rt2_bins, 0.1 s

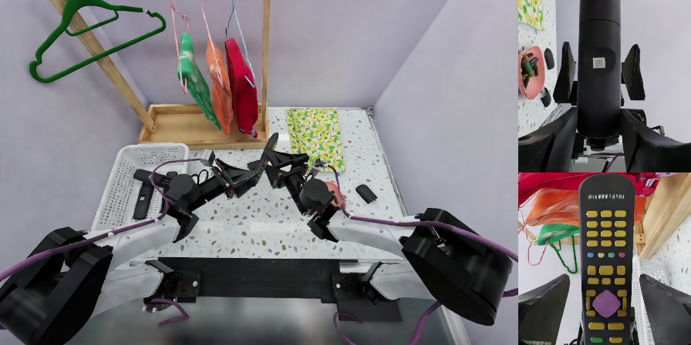R 343 -2 207, 91 41 -2, -2 1 -100, 73. L 280 48 207, 58 -81 -1, 4 1 100, 47. Camera 29 26 703, 47 0 -88, 1 -100 0

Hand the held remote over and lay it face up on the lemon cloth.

0 128 128 128 128 128 128 163 128 128 128 128 128 128 28
